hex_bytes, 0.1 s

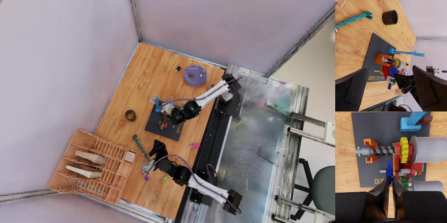R 35 1217 340, -56 80 19, 31 -1 95, 7. L -64 1127 142, -65 47 59, -8 -82 57, 84. Camera 1349, 0 95 30, 100 0 0

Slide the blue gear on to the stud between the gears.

7FE817802800800800FFF80080080080080080000C
